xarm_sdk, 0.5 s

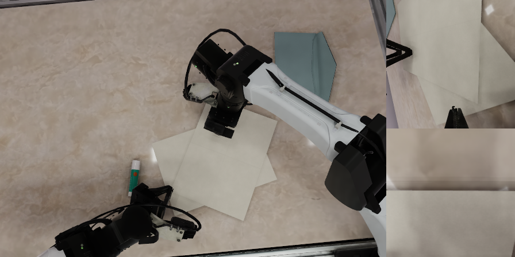R 373 -89 17, -4 6 -100, 89 -45 -6, 94. L 197 63 41, 50 -56 -66, -62 30 -72, 0. Camera 156 -6 752, 25 0 -97, -9 -100 -2
right.set_servo_cartesian([372.6, -89.1, 17.1, -176.3, -1.8, 63.1])
right.set_gripper_position(839)
left.set_servo_cartesian([196.8, 63.3, 41.4, -132.5, -11.6, -127.9])
left.set_gripper_position(0)

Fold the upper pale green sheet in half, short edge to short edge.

right.set_servo_cartesian([372.1, -89.4, 16.5, -176.2, -1.8, 63.2])
right.set_gripper_position(846)
left.set_servo_cartesian([191.9, 32.0, 38.7, -130.1, -8.7, -135.6])
left.set_gripper_position(3)
